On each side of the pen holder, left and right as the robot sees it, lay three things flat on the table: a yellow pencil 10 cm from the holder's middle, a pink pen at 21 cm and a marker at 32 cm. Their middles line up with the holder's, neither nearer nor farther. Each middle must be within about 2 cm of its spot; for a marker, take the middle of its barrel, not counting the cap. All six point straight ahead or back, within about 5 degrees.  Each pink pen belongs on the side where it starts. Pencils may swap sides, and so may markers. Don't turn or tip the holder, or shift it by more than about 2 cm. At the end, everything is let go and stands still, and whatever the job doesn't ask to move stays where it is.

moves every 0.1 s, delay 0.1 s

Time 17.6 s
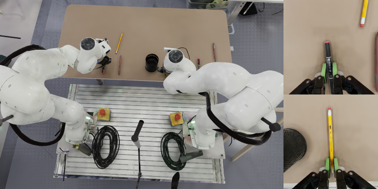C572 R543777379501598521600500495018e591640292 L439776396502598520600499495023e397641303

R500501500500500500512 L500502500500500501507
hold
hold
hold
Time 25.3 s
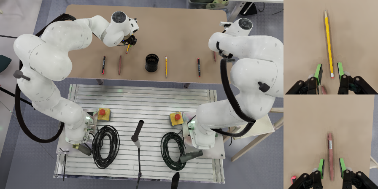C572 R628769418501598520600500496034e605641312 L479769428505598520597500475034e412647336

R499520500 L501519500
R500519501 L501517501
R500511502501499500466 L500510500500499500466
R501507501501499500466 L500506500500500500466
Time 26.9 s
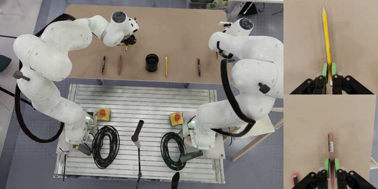C572 R628769418500598520600501498010e605640310 L479769428505598520597500475006e412647335

hold
hold
hold
hold
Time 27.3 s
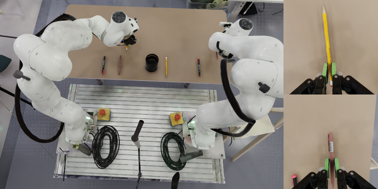C572 R628769418500598521600500497010e605640310 L479768428505598520597500475006e412647335

hold
R493498496 L498499493
R485497492 L497497486500498500494
R474495486 L496495477500497500494
R470495483 L497494473500497500494
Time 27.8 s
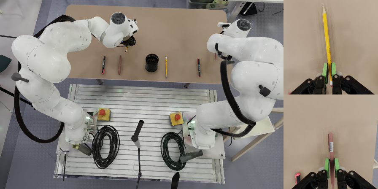C572 R622768415500598521600500497010e604640306 L478767423505598520597500477006e410645331

R470495483500501500490 L498496472500497500494
R471496483 L500496473500497500494
R471497483 L502497473500497500494
R469497482 L503497471500497500494
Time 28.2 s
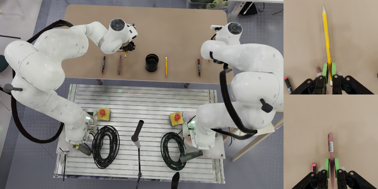C572 R609766409501598521600500497010e602639298 L478766412504598520598500481006e408643323

R481498489 L501498482
R481499489 L504499483501498500494
R476500486499501500490 L507501480500497500494
R466500481 L510501472500497500494
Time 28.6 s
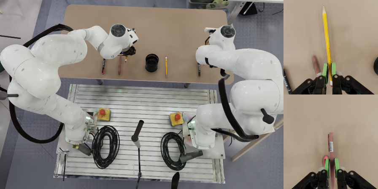C572 R600766404501598521600500496010e601639293 L479766403503598520599500485006e406642318

R479498488 L505499483
R483501489 L507500486501497500494
R477502487 L512502482500497500494
R465503481500501500490 L517503474500497500494
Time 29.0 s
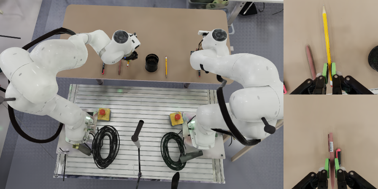C572 R590766399501598520600500496010e600639288 L483766395503598520599500488006e406641314

R479500488 L508501485
R482504490 L509504488501498500494
R479507489 L513507487501497500494
R471510485 L518509483
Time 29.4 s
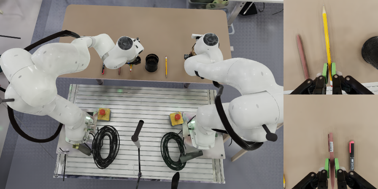C572 R580768394502598520600499495010e599640285 L487767387502598521600500492006e407641313

R480507490 L512507489500498500494
R488507494 L508507495
R489508495 L508508495
R488509495 L509508495
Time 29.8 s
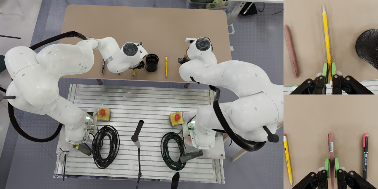C572 R573771390502598521600499495010e597640286 L491771383501598520600500494006e409642315

R490507497 L507506497500499500494
R495506499 L504506500
R497508499 L502507501
R499508500 L501508501
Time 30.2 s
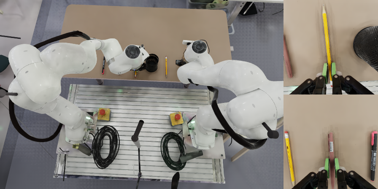C572 R571774389501598521600500495010e596640288 L492773382501598520600500494006e410642317

R500508501 L501507501
R500506501 L501506501
R500505501 L501505501
R499503501500501500517 L501503501501500500521
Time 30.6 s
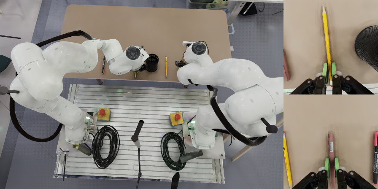C572 R571776389501598521600500495010e596639291 L492776382501598520600500494006e411643319

R499502501500501500517 L501502501501500500521
R499501501500500500517 L501501501501500499519
R499500501500500500509 L501501500500500499510
hold
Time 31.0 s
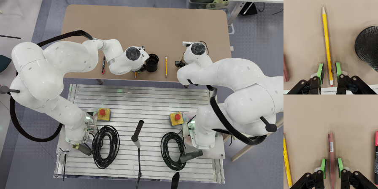C572 R571777389501598521600500494027e596639291 L492776382501598521600500494027e412643320

hold
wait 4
R500492500 L501492500
R500484500 L500484500
R500469495 L496469496
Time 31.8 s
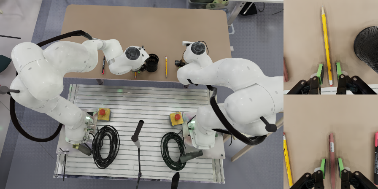C572 R571774390502598521600499494026e597640287 L493774383502598520600499494027e410642316

R500461489 L493461491
R499456480 L488457481
R499458473 L483459474
R499466471 L481467472
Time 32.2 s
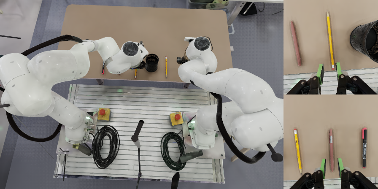C572 R570755382502598521600499494026e602646267 L488755375502598521600499494027e400641301

R500474472 L482473474
R500489484 L490489486
R499497494 L496498496
R499503500 L499503502
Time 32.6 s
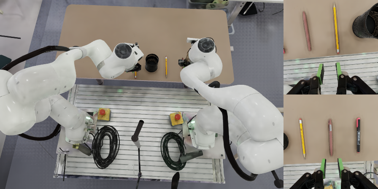C572 R570750377502598521600499494026e606651255 L485750370502598520600500494027e392642292

hold
hold
hold
hold
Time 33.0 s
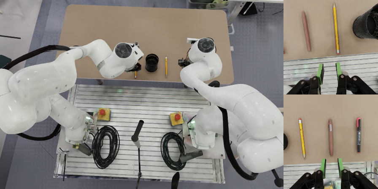C572 R570750377502598521600499494026e606650256 L485750370502598520600500494027e393642293

hold
hold
hold
hold
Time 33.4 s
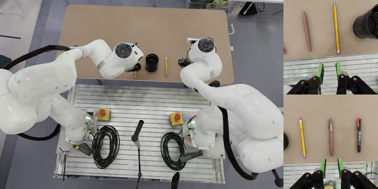C572 R570750377502598521600500494026e606650256 L484750370501598521600500494027e393642293

hold
hold
hold
hold
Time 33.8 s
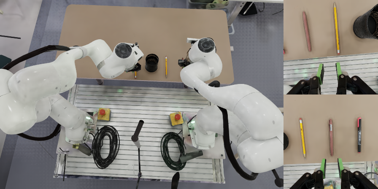C572 R570750377502598521600500494026e606650256 L484750370501598521600500494027e393642292

hold
hold
hold
hold
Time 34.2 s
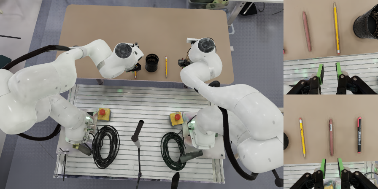C572 R570750377502598521600500494026e606650256 L484750370501598521600500494027e393642292

hold
hold
hold
hold
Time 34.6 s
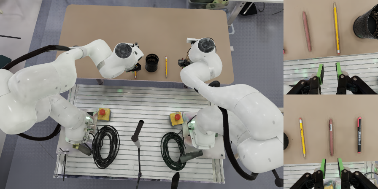C572 R570750377502598521600500494026e606650256 L484750370501598521600500494027e393642292

done
